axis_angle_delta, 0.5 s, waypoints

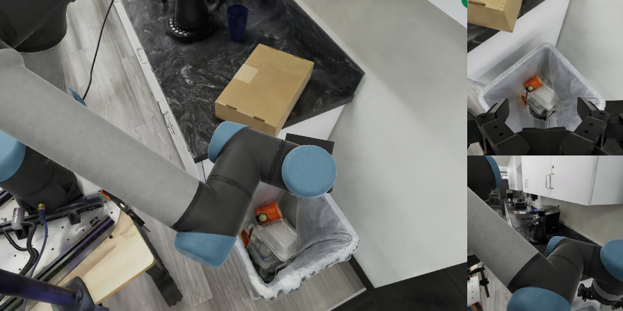R 510 -424 151, 35 22 -91, 61 -79 4, 85. Camera 207 -575 781, 31 41 -86, 80 -60 0

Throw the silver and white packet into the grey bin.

done
